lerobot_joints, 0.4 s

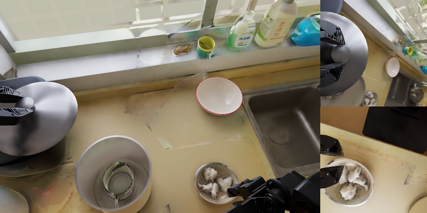R joints -64 -81 98 -155 11 55 51, 267 -222 78, 16 14 -98, 93 30 20, 18. L joints -55 56 -18 -107 8 67 -90, 509 264 375, 29 -66 -70, -91 -41 1, 36. Camera 173 21 821, 52 -10 -85, -19 -98 0
{"right_j1.pos": -64.5, "right_j2.pos": -80.8, "right_j3.pos": 97.8, "right_j4.pos": -154.9, "right_j5.pos": 11.0, "right_j6.pos": 55.2, "right_j7.pos": 51.4, "right_grip.pos": 20, "left_j1.pos": -55.0, "left_j2.pos": 55.7, "left_j3.pos": -18.3, "left_j4.pos": -107.2, "left_j5.pos": 8.4, "left_j6.pos": 66.8, "left_j7.pos": -90.3, "left_grip.pos": 39}

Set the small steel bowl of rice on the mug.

{"right_j1.pos": -63.5, "right_j2.pos": -79.1, "right_j3.pos": 98.6, "right_j4.pos": -152.9, "right_j5.pos": 11.2, "right_j6.pos": 55.2, "right_j7.pos": 50.1, "right_grip.pos": 21, "left_j1.pos": -55.0, "left_j2.pos": 55.7, "left_j3.pos": -18.3, "left_j4.pos": -107.2, "left_j5.pos": 8.4, "left_j6.pos": 66.8, "left_j7.pos": -90.3, "left_grip.pos": 25}
